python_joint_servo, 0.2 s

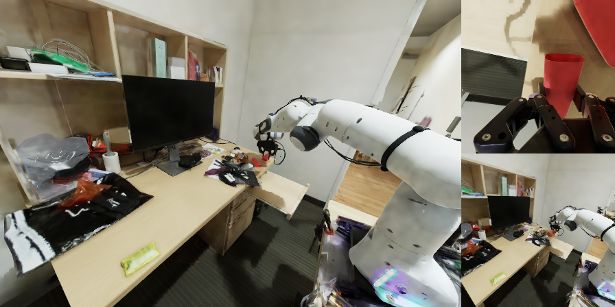R joints -22 79 -42 -55 42 134 26, 571 -591 39, 5 -25 -97, 99 16 1, 40. Camera 233 505 549, 46 -78 -42, -83 -55 11
arm.servo_j([-0.380, 1.382, -0.724, -0.957, 0.726, 2.344, 0.449])
arm.gripper.move(0.040)

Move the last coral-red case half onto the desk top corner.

arm.servo_j([-0.378, 1.385, -0.732, -0.952, 0.714, 2.328, 0.465])
arm.gripper.move(0.001)
